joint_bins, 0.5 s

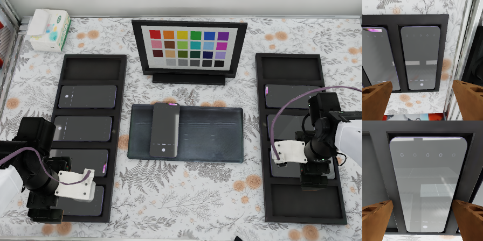R joints 2 93 52 -48 -1 -88, 258 -299 31, -1 1 -100, 100 -2 -1, 87. L joints -2 67 45 -70 0 89, 159 296 94, -3 -2 -100, -100 0 3, 88. Camera -6 -3 863, 42 3 -91, 2 -100 -2

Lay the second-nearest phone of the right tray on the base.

127 128 128 128 128 127 229 128 128 128 128 128 128 229
